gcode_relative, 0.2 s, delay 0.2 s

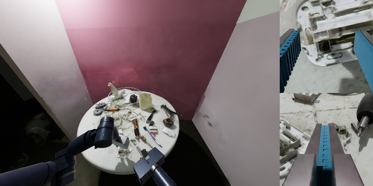R 419 13 87, 76 53 -38, 57 -82 0, 0. L 443 142 63, 14 -5 -99, -33 -94 0, 41. Base. Camera 142 -1 666, 88 1 -48, 1 -100 0

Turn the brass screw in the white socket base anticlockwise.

T1 G91 G1 X1.4 Y35.8 Z-17.8 A1.4 B-1.0 C-4.5 S0.0
T2 G91 G1 X-8.1 Y5.6 Z-10.2 A1.0 B3.0 C0.1 S15.6
